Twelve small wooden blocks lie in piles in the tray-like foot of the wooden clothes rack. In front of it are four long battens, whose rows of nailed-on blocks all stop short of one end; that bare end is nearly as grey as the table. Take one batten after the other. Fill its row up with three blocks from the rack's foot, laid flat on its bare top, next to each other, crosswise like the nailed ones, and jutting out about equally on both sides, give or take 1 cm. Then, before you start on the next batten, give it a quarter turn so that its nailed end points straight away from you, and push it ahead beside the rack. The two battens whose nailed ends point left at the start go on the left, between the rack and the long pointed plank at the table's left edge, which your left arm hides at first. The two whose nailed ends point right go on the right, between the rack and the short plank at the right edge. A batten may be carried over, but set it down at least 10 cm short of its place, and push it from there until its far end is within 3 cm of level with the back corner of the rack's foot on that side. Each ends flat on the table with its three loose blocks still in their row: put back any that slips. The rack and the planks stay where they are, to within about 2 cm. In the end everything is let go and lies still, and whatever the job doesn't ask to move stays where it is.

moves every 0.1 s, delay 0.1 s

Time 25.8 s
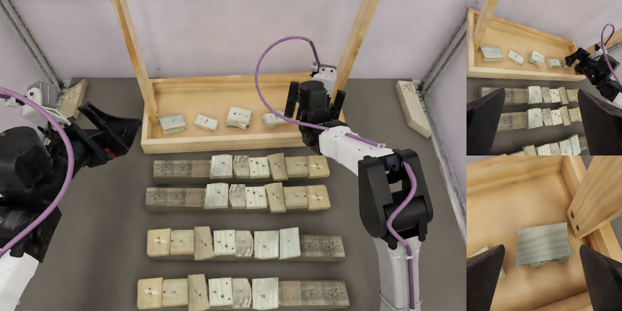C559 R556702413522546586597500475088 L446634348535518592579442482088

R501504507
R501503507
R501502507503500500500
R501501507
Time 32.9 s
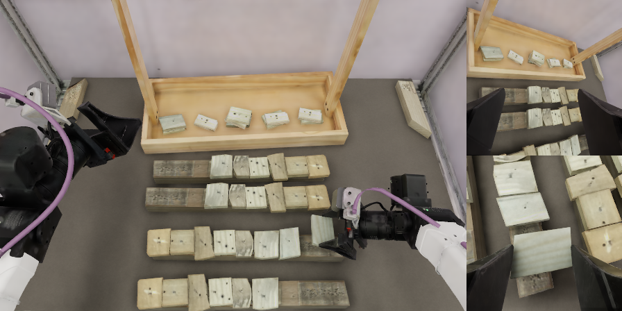C559 R546693317415549519520497598066 L446634348535518592579442482088

R487515486497497507490
R487512490497498506490
R487510490496498506490
R487508490496498506490
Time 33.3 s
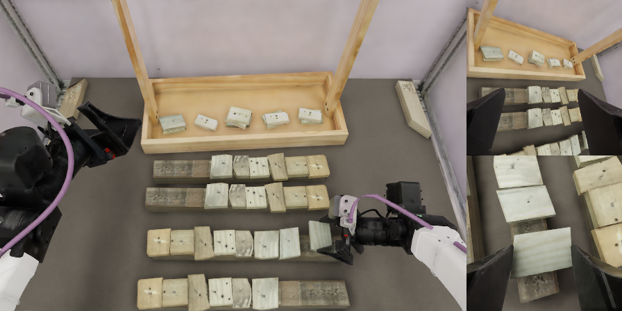C559 R545698316415549519519495598066 L446634348535518592579442482088

R487508489495498506490
R487509488495498506490
R486509488494498506490
R488506487494498506490
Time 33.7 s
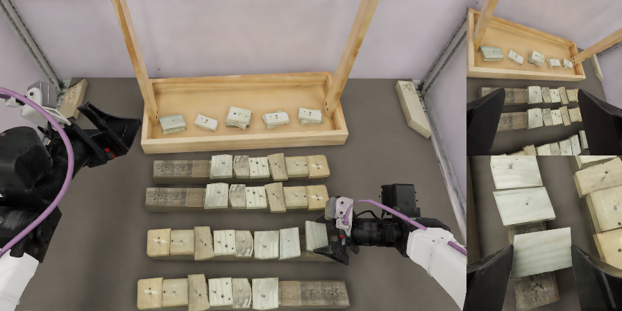C559 R544701316414548519519495598066 L446634348535518592579442482088

R490503488494499505490
R492502488494499505490
R492502486494498505490
R492502486494498505490
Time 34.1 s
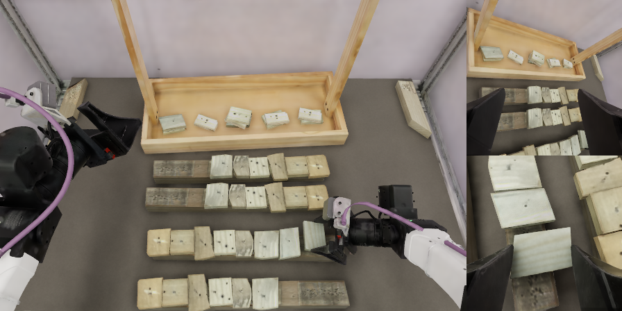C559 R543701317414547519519494598066 L446634348535518592579442482088

R492502485494498505490
R492501487494498505490
R494499491496499504490
R496498495498499503490
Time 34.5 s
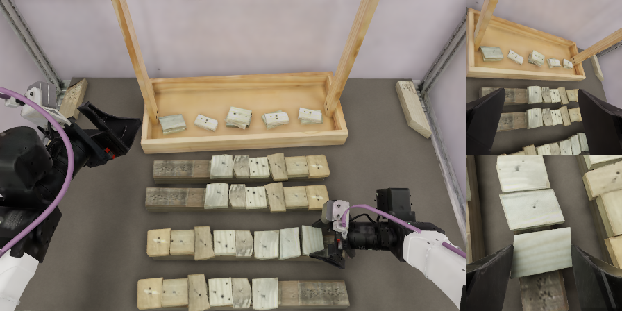C559 R542702315413546517518498598066 L446634348535518592579442482088

R498499497
hold
hold
hold
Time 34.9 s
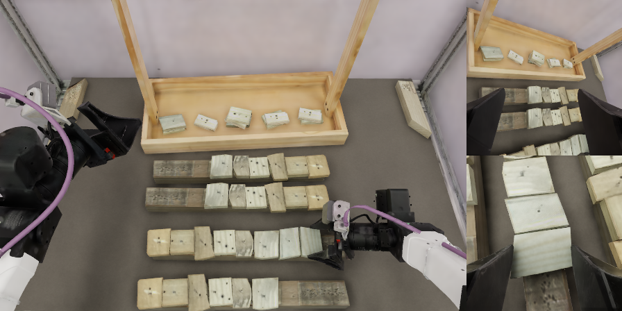C559 R541701314412544516518500598066 L446634348535518592579442482088

hold
R501501500500500499522
R501501500500500499522
R501501500500500499521
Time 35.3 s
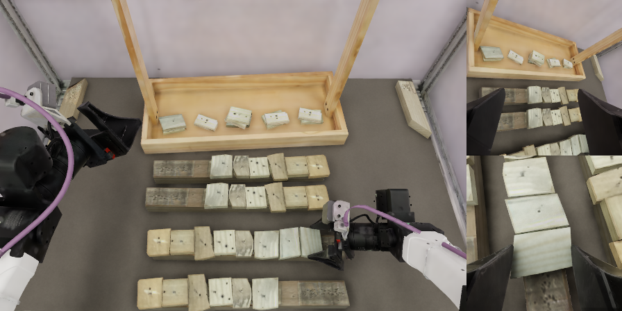C559 R541701314412544516518501598085 L446634348535518592579442482088

hold
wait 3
R501494503504500499500
R501489504507500499500
R501480504507500499500
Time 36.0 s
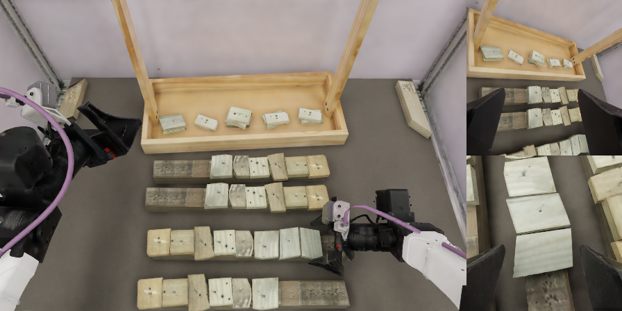C559 R541701313412544515518501598087 L446634348535518592579442482088

R501473504506500499500
R501469509501504499500
R502466516496507499500
R504472529495514498500
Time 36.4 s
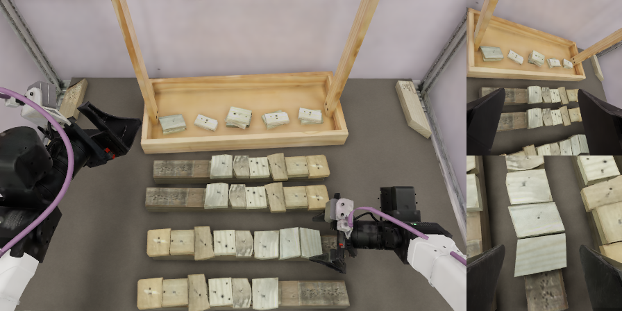C559 R541695314412543518518497598087 L446634348535518592579442482088

R506479539495520498500
R506488535497519497500
R507490544499522497500
R508490553501525497500
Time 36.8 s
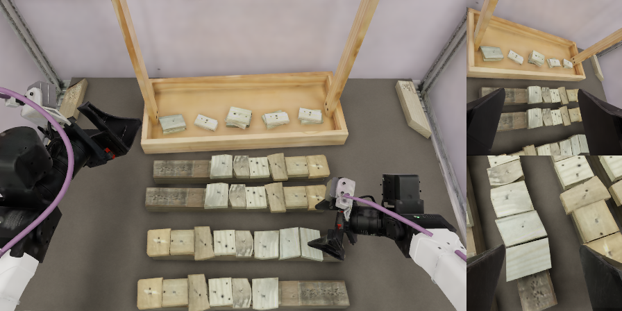C559 R542690322415546527532504595087 L446634348535518592579442482088

R508491550503522497500
R509491555504524497500
R510490559504526497500
R509488553505522497500
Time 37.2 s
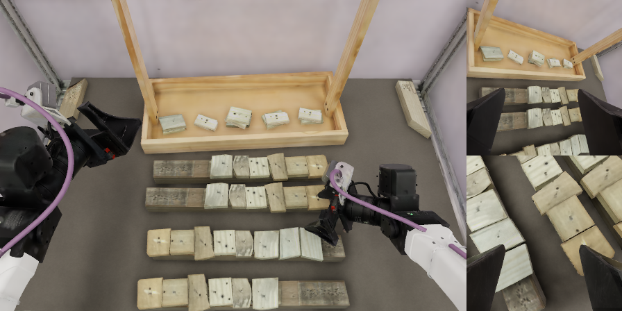C559 R543691331422549538547506588087 L446634348535518592579442482088

R510486558506524497500
R511486560506526497500
R510486554506523498500
R511486557506525498500
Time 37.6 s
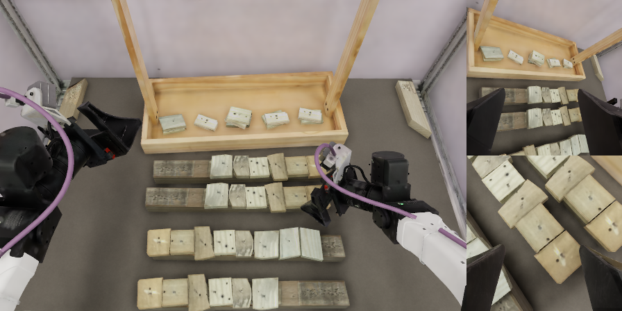C559 R544692342431553550562506578087 L446634348535518592579442482088

R512485559506527498500
R511483553507523498500
R511482557507525499500
R513483558507527499500
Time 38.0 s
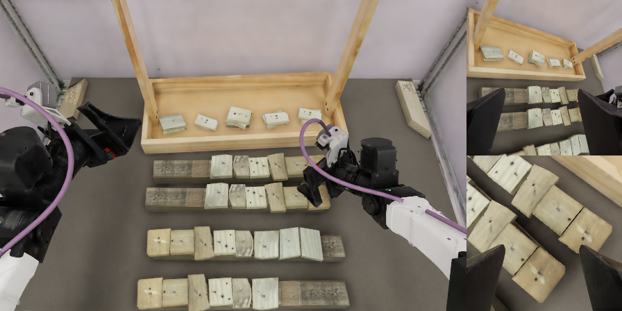C559 R545693354443556560575505566087 L446634348535518592579442482088

R511482553507524499500
R512483555507525499500
R513482557507527499500
R512481552507524499500
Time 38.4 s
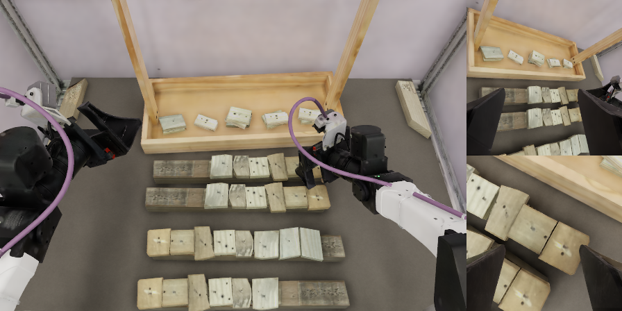C559 R547693367458558570587504549087 L446634348535518592579442482088

R513482554507526499500
R514482554506527499500
R513482548506524500500
R514485549505526500500
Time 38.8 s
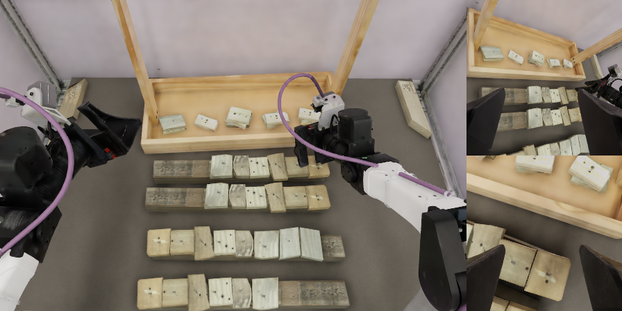C559 R548692380472558577595502532087 L446634348535518592579442482088

R516488547504528500500
R514487542504524499500
R514488545504526499500
R516490545503527499500
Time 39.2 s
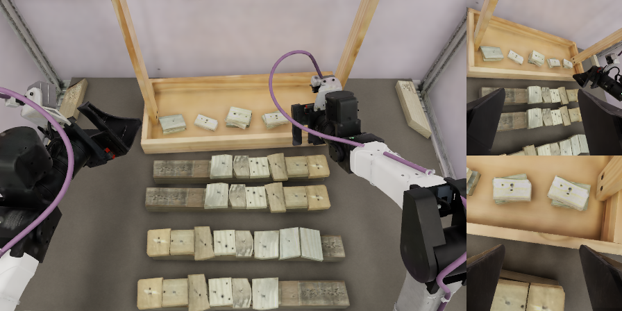C559 R550693391486559579599502516087 L446634348535518592579442482088

R515488540504524500500
R516493538503523500500
R517497532502522499500
R515495532504520499500
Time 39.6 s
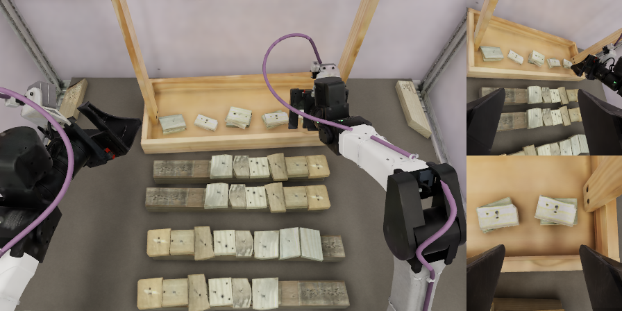C559 R552693401500560580600502499087 L446634348535518592579442482088

R514499527504517499500
R513503519504514499500
R512501518505511499500
R512499518506510499500
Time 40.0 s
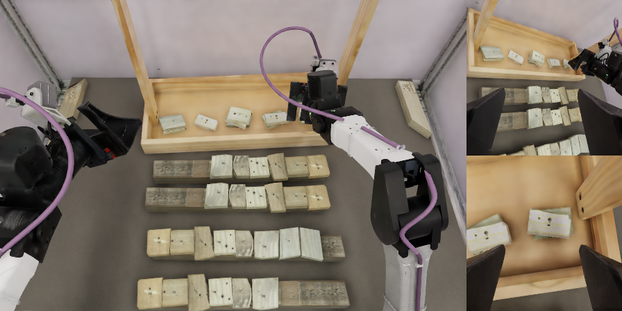C559 R553697406507562578600501490087 L446634348535518592579442482088

R511494517506509499500
R511491518507508500500
R511490517508508500500
R512492516508507500500
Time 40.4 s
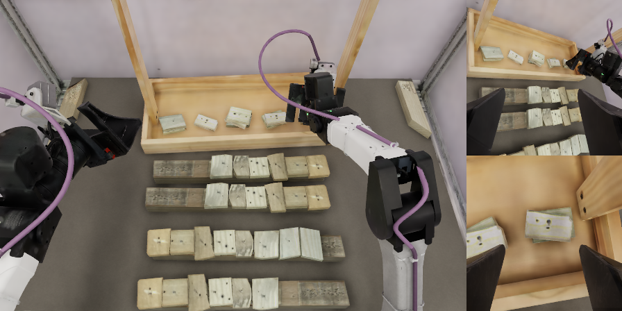C559 R553701407509563577599500488087 L446634348535518592579442482088

R512493517508507500500
R513493517508507499500
R511490517508507500500
R511486517509507500500
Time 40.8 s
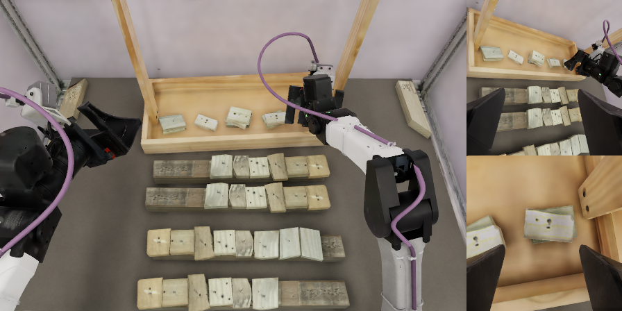C559 R553704407509564576599500488087 L446634348535518592579442482088

R511482517510507500500
R510480517510506500500
R510480517510506500500
R510481516509506500500
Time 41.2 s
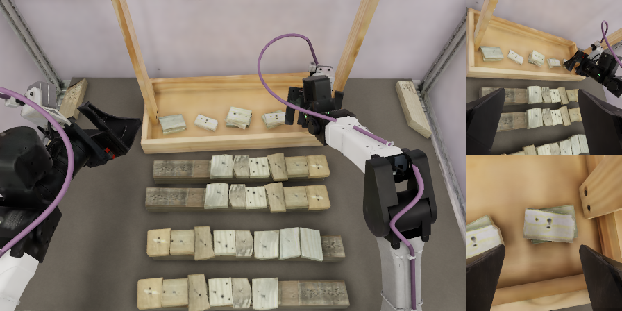C559 R553705408509564576599500488087 L446634348535518592579442482088

R509482515509506500500
R508486512507505500500
R506492507504503500500
R503498502
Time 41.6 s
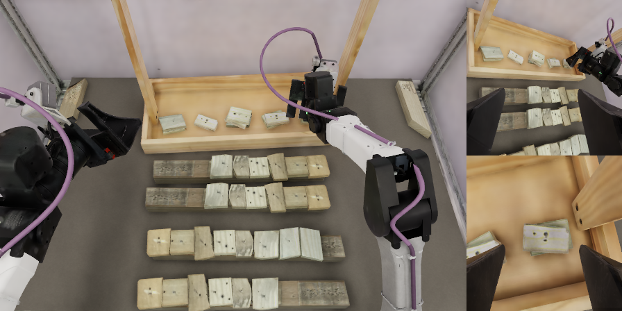C559 R555700411513558581599501484087 L446634348535518592579442482088

hold
R499502498
R498502498
R498502498
R498502498
R498502498
R499502498
R499502498
R499502498
R499502498
R499502498
R499502498
R499502498
R500502499
R501502499
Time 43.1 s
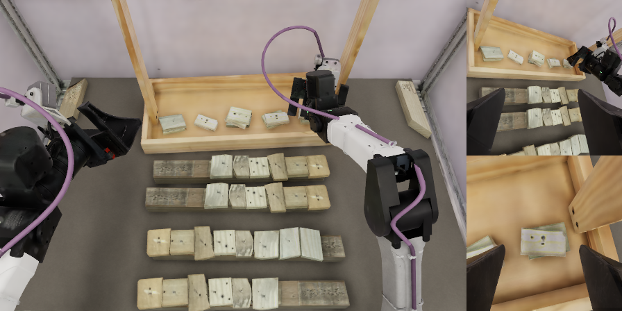C559 R556699412514557581598501483087 L446634348535518592579442482088

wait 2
R501507502500501500500
R502513504500503500500
R502513504
R502515505
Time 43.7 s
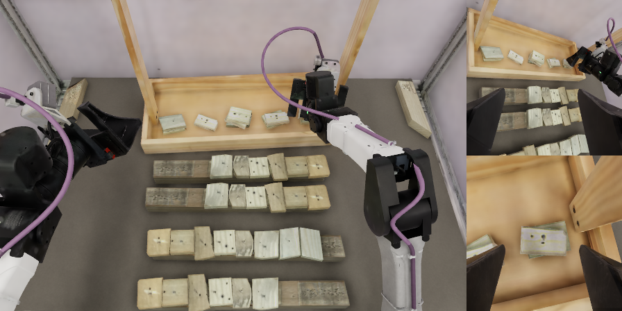C559 R556703411514559580598501483087 L446634348535518592579442482088

R503510507502503500500
R502503508503503500500
R502501510504503500500
R502501510504503500500
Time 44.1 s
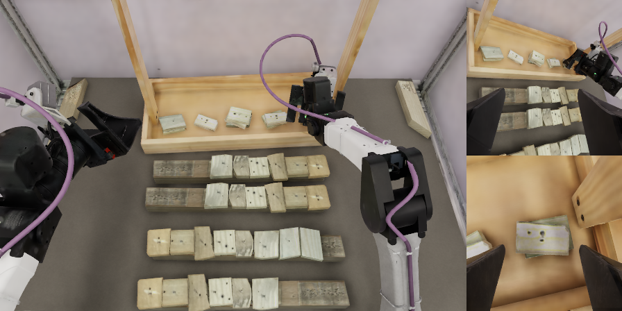C559 R556707411514561578598500483087 L446634348535518592579442482088

R503501512505503500500
R502498512505503500500
R502498512505502500500
R502498512505502501500
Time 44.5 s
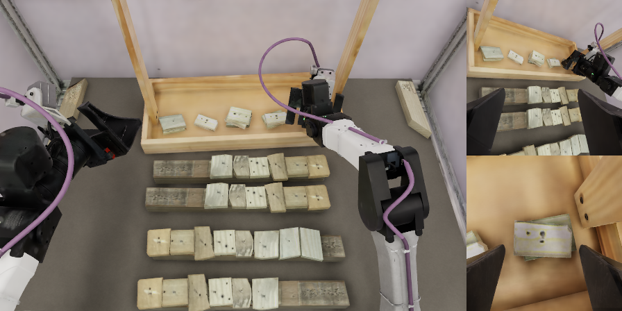C559 R556710411514561578598499482087 L446634348535518592579442482088

R503496511506502501500
R503495510505502501500
R503493510505502500500
R503494508504502500500
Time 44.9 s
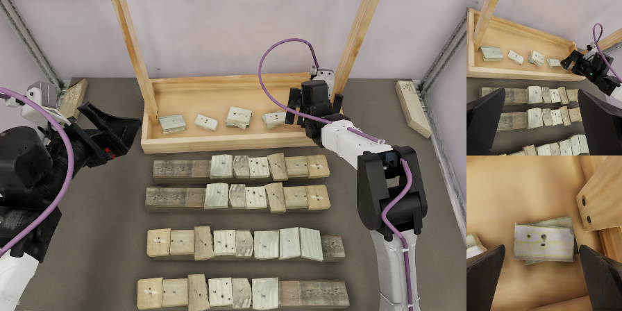C559 R556711412514560578598500482087 L446634348535518592579442482088

R503494508504502500500
R503494508504502500500
R503494507504502500500
R503495506503502500500
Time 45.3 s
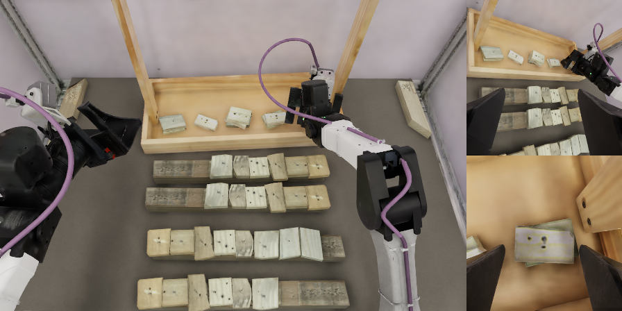C559 R556710413514559579598500482087 L446634348535518592579442482088

R502496504
R501498502
hold
R500502498
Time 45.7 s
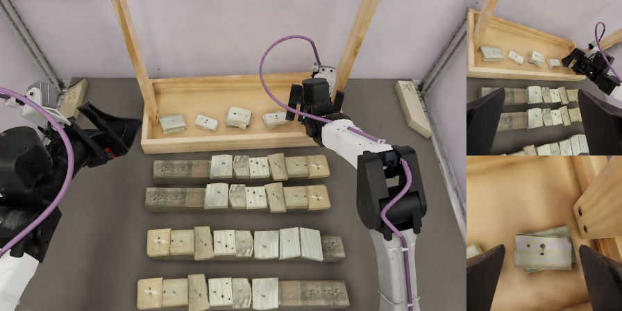C559 R557709415516557581598501481087 L446634348535518592579442482088

R500502498
R499502498
R499502498
R500502498
R500502498
R500502498
R500502498
R500502498
R500502498
R500502499
R500501499
R500502498
R500502499
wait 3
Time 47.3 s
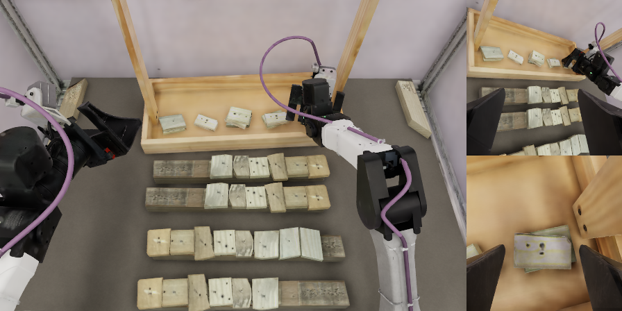C559 R557709414516557580598501480087 L446634348535518592579442482088

R499500499500500500460
R499500499500500500460
R500500499500500500460
R499500500500500500460
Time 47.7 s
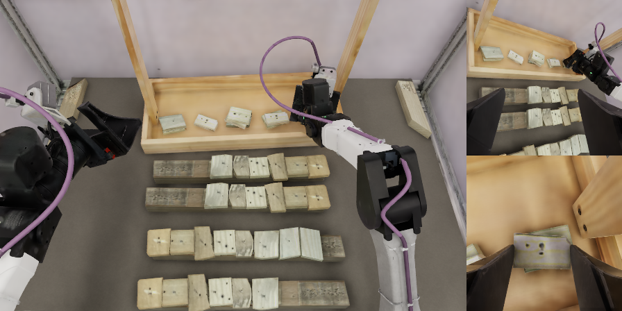C559 R557709414516557580598501480064 L446634348535518592579442482088

R499500500500500500460
R500500500500500500460
R500483502503500501490
R500466504506500502490
R498458502506500502490
R498451500506500502490
R496433496506500502490
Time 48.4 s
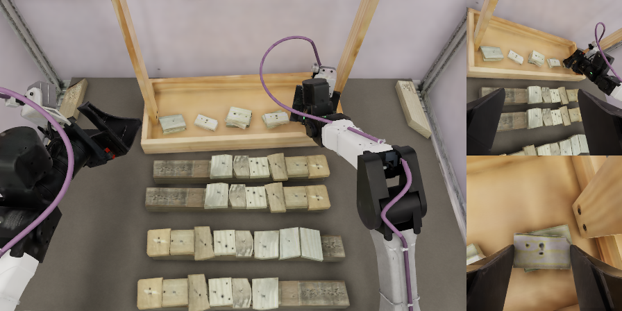C559 R557709414516557580598501480064 L446634348535518592579442482088

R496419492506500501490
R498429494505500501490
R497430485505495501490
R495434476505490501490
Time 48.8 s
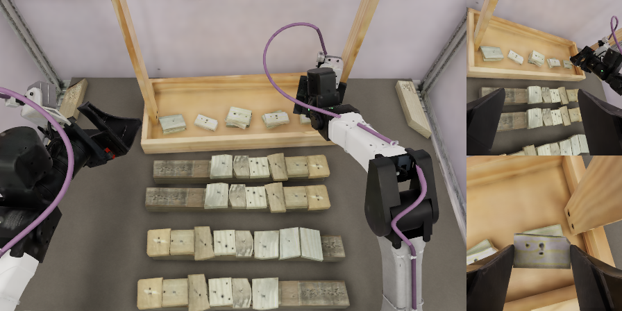C559 R557694412515556581598502480064 L446634348535518592579442482088

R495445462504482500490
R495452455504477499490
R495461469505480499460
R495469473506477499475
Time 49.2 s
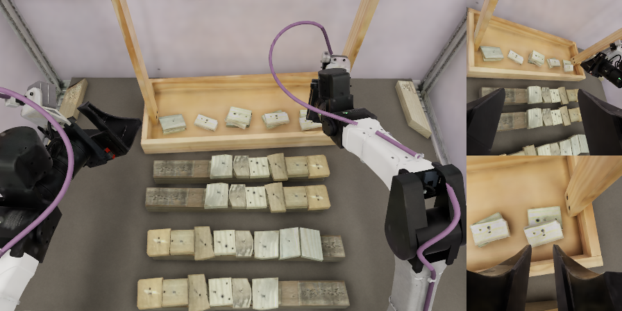C559 R556685398503558581600502495023 L446634348535518592579442482088

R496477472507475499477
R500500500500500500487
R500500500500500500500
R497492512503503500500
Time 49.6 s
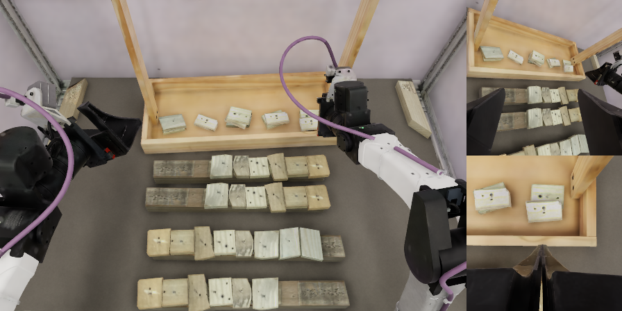C559 R558686394496559581600502503000 L446634348535518592579442482088

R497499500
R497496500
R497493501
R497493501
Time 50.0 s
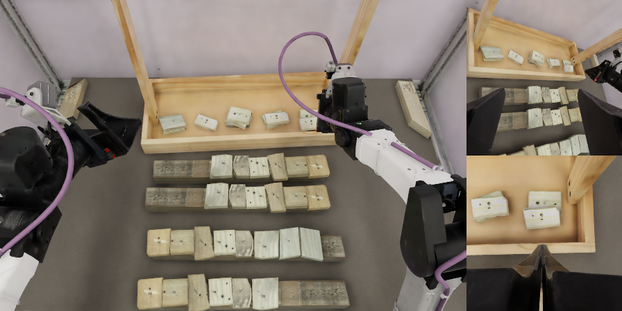C559 R557687393496559580600501503000 L446634348535518592579442482088

R497489501
R497486501503499501500
R494492497502499500500
R491498494501499500500
R490508505498500499540
R490513516497500498540
R493512524498501498540
R497518525496501498540
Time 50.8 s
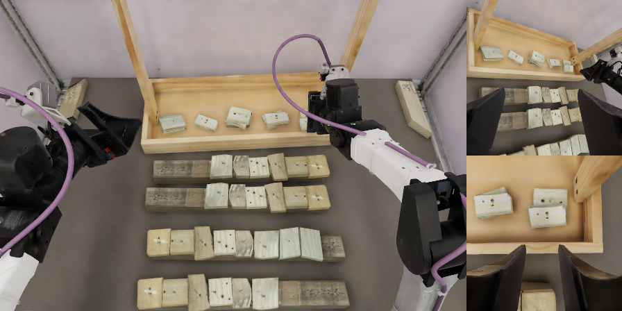C559 R554690396496560580600500504042 L446634348535518592579442482088

R499519518495500498540
R499512517496500498533
R500507516498500499510
R501505514498500499505
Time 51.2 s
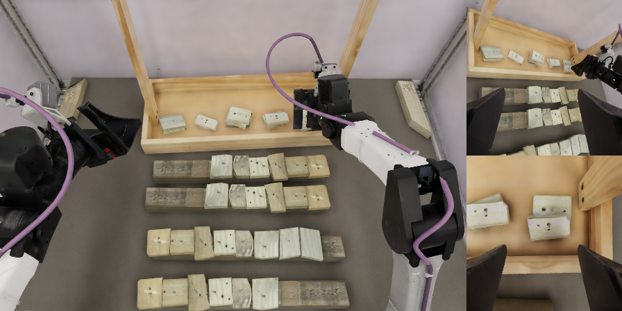C559 R554696401497564577600499504087 L446634348535518592579442482088

R502504511
R503504510
R504505509
R505504510
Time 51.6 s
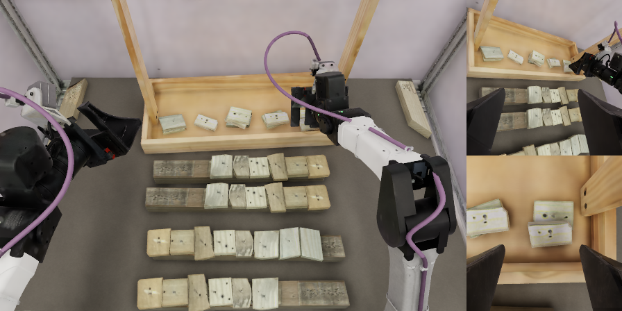C559 R553697403498565576600499504087 L446634348535518592579442482088

R505505511
R505503509
R505501507
R503499505
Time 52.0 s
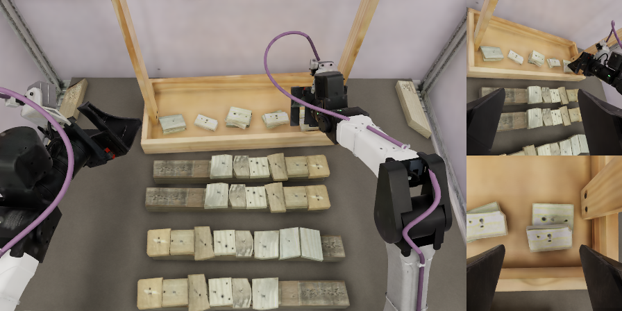C559 R554699405498565576600499503087 L446634348535518592579442482088

R502498505
R502498505
R502498505
R502500502
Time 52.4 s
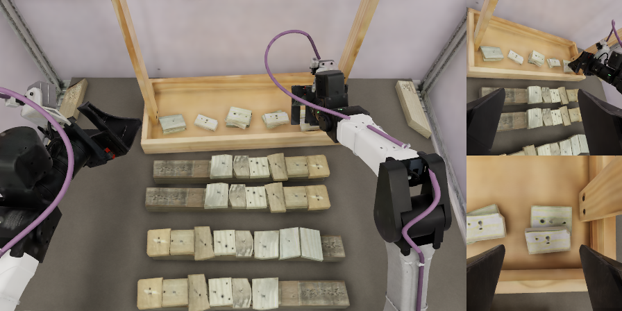C559 R554698406498565576600499503087 L446634348535518592579442482088

R501502500
R499502499
R499502499
hold
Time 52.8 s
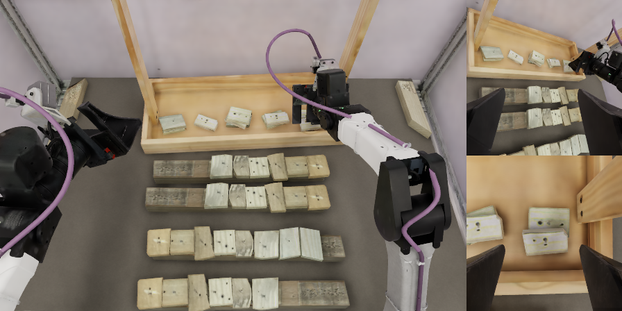C559 R555699406498565576600498504087 L446634348535518592579442482088

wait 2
R501504504501500501500
R502508508502501503500
R503514510502501503500
R504515511503501503500
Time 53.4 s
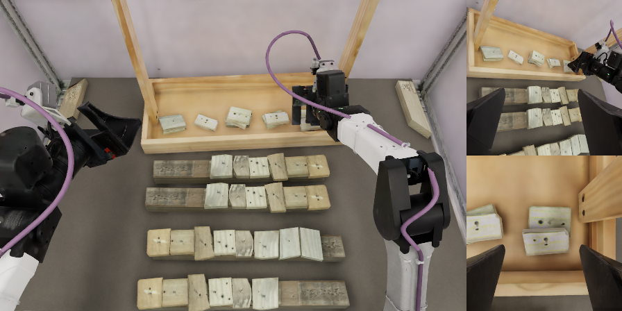C559 R555701406498566575600499504087 L446634348535518592579442482088

R503511510504501503500
R500506508504501503500
R499504506504501503500
R499507504503501502500
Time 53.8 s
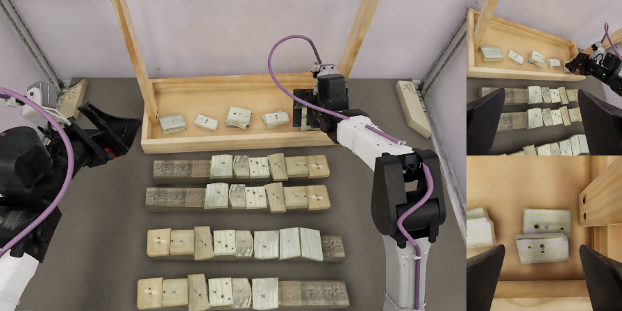C559 R556705408497565576600500504087 L446634348535518592579442482088

R500511502
R500514500
R501515499
R501513498
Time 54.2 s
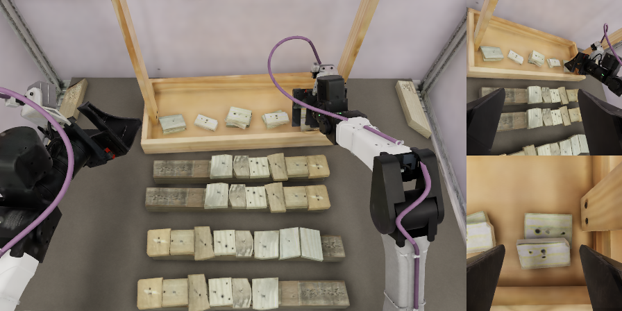C559 R556707409497564577600500504087 L446634348535518592579442482088

R501509499
R501507499
R501505499
R501505499
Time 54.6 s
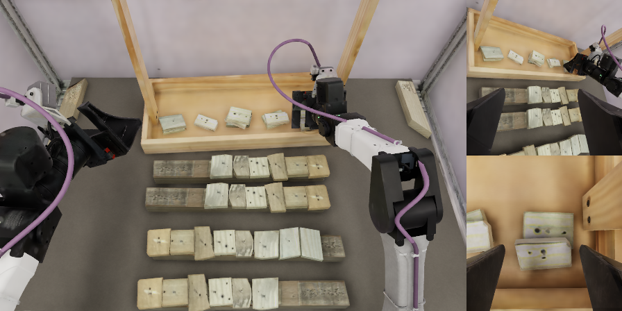C559 R556708409497564577600500504087 L446634348535518592579442482088

R501505498
R501506498
R501505498
R501502500
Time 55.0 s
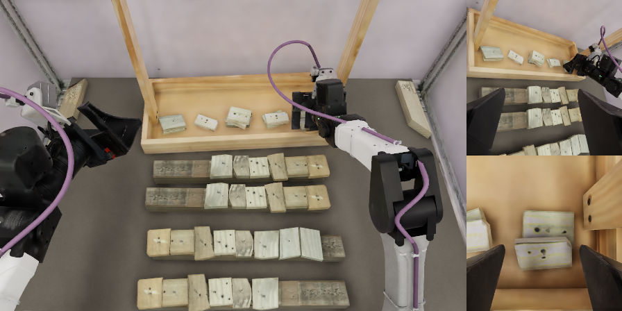C559 R556709409497564577600500504087 L446634348535518592579442482088

hold
hold
hold
hold
